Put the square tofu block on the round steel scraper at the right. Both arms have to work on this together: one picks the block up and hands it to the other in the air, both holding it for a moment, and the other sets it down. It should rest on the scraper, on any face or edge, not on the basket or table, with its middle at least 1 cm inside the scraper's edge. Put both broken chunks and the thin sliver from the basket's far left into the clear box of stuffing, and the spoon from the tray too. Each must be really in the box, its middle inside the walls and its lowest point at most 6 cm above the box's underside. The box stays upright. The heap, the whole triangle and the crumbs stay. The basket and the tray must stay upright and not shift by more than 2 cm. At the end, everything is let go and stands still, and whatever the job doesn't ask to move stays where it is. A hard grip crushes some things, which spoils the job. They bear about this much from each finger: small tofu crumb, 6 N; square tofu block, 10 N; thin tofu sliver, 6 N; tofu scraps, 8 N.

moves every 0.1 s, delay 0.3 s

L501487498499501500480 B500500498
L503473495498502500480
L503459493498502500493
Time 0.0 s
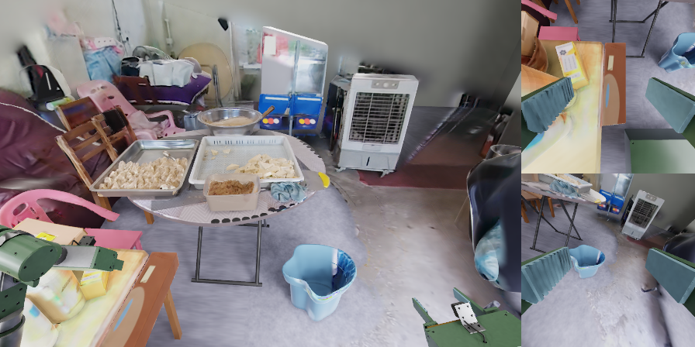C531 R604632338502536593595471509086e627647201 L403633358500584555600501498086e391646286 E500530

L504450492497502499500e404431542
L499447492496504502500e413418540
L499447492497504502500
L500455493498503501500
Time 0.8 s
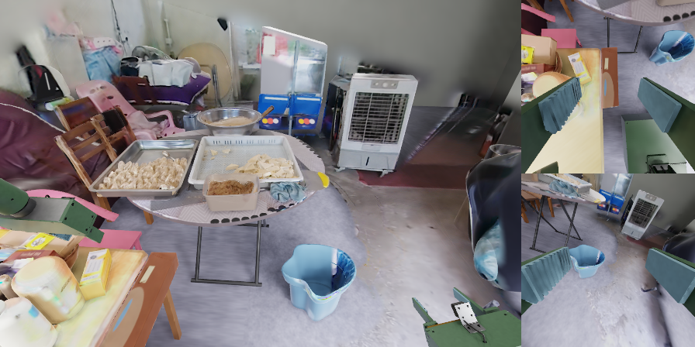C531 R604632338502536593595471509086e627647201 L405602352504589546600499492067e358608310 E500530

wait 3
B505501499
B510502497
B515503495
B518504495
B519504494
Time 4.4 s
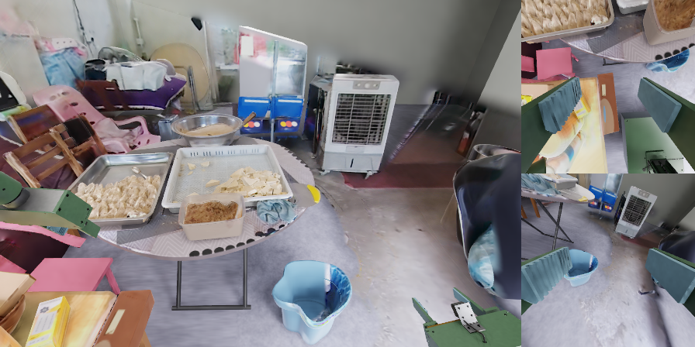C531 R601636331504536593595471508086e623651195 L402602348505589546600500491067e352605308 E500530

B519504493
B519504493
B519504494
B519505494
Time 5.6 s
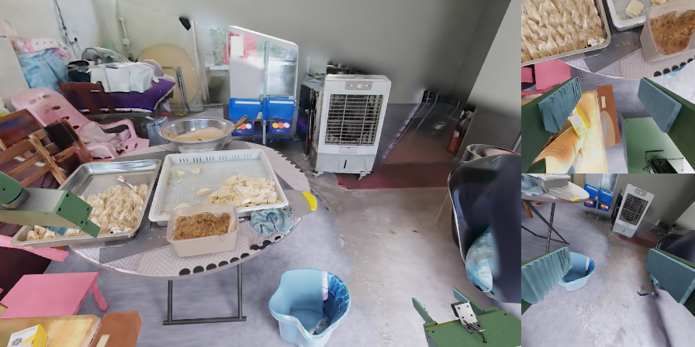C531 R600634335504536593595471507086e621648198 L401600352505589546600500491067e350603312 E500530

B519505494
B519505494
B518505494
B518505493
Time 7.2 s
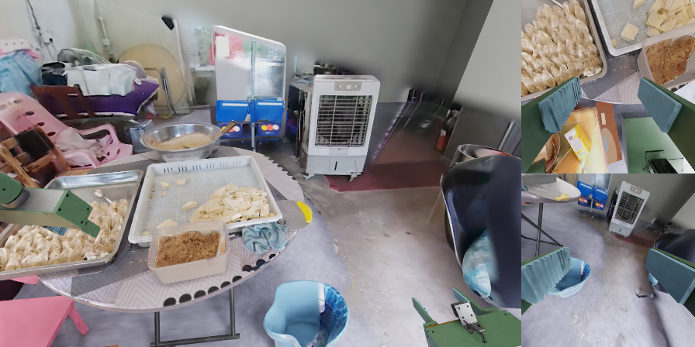C531 R604628335503536593595471508086e626643198 L405595350504589546600500492067e354597309 E500530

B519505493
B519505493
B519504493
B518504494
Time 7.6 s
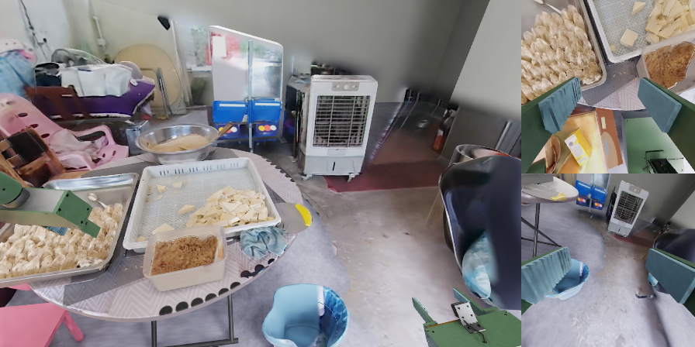C531 R603632336504536593595471507086e624647199 L404598353505589546600500491067e353601313 E500530

B518504494
B518504494
B519504494
B519504493
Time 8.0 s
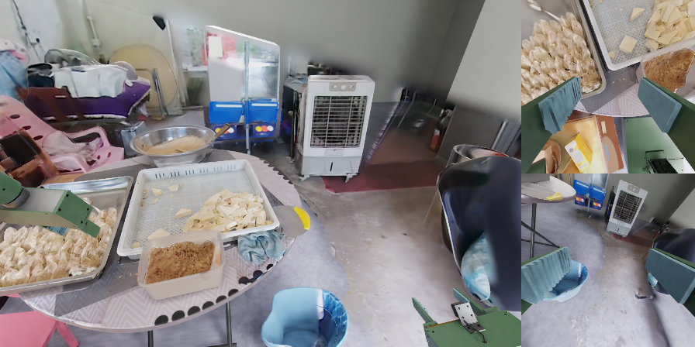C531 R603630335503536593595471508086e625645198 L404596350504589546600500491067e353599310 E500530

B519504493
B519504493
B519504494
B519504494
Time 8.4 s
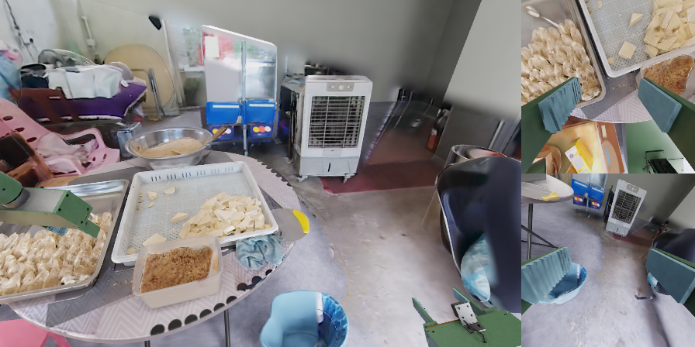C531 R601633335505536593595471506086e621648198 L402600354505589546599500489067e351602315 E500530

B519504494
B518503494
B518503493
B518503493
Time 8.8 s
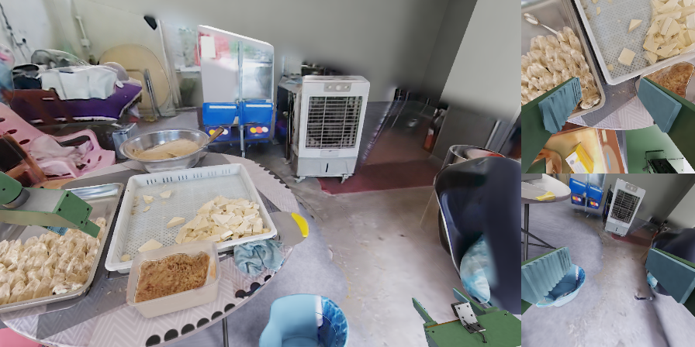C531 R600633337503536593595471508086e622647200 L401599353505589546600500491067e351602313 E500530

B519503493
B519503494
B519503494
B519502494
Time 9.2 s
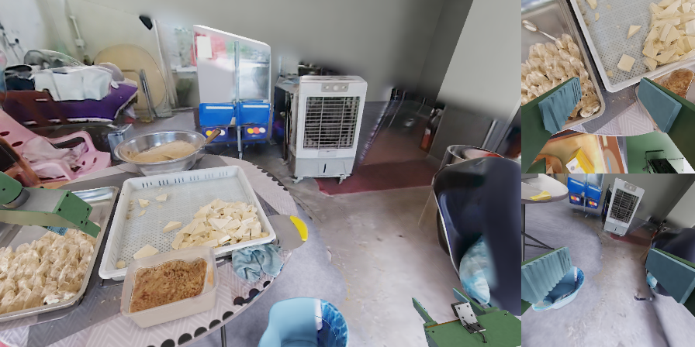C530 R602630339503536593595471508086e624645202 L403597355504589546600500491067e353599315 E500530

B519502494
B519502493
B519502493
B519502493
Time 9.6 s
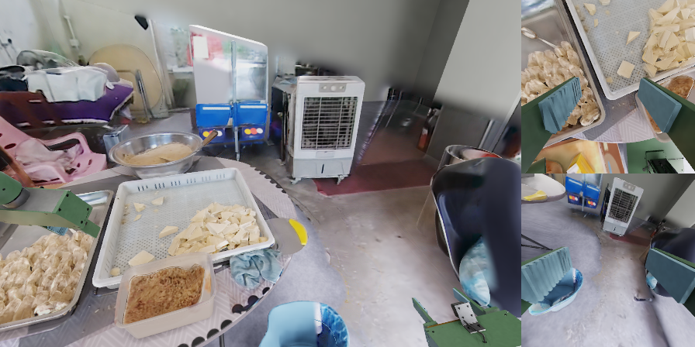C531 R600631336503536593595471508086e622646199 L401598350504589546600500492067e351600310 E500530

B519502494
B519503494
B520503494
B519503494
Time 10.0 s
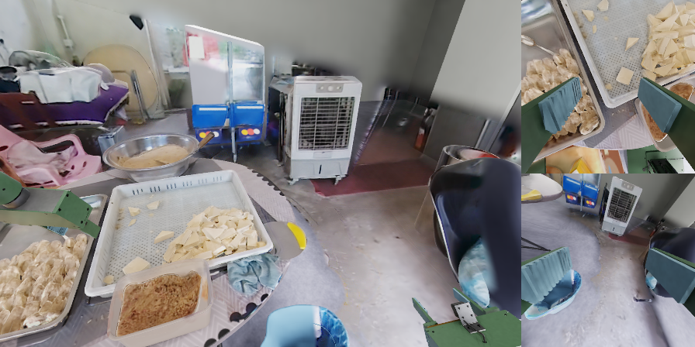C531 R601634336503536593595471508086e623648199 L402600351504589546600500491067e352603311 E500530

B519502493
B519502493
B519502493
B519502494
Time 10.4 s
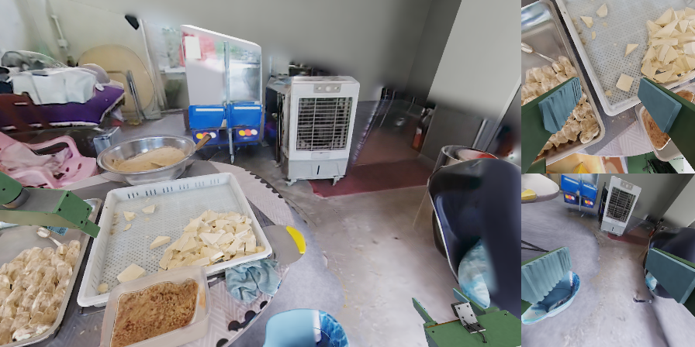C530 R602634339503536593595471508086e624649202 L403600354504589546600500491067e352603314 E500530

B519502494
B519502494
B519502494
B519503493
